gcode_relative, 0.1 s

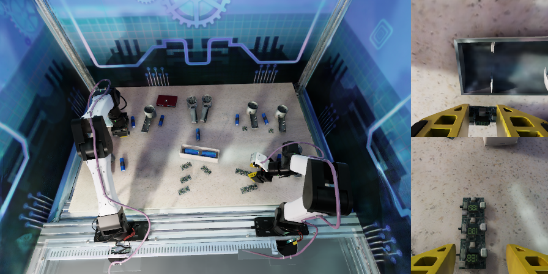R 228 -223 26, 24 72 -66, 95 -30 2, 44. L 451 363 22, -3 -3 -100, 99 11 -3, 24. Camera -147 -8 901, 54 -2 -84, -3 -100 0

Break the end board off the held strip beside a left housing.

T1 G91 G1 X-1.1 Y-0.1 Z-2.4 A0.0 B0.3 C0.0 S43.6
T2 G91 G1 X-1.4 Y0.0 Z-2.2 A-0.1 B0.2 C0.0 S13.0
